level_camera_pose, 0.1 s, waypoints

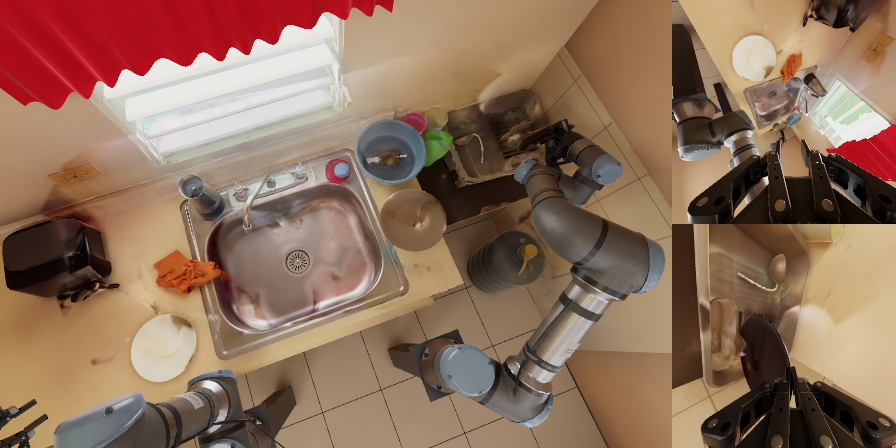R 745 1142 701, -5 59 80, -37 -76 54, 6. L -587 809 -133, 61 49 62, -38 -51 78, 35. Camera 1395, 0 95 30, 100 0 0
R686786425495559580463424554006 L353702217561549562462449578035

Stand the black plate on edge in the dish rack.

R688793423495558581464423552000 L353702217561549562463449578035
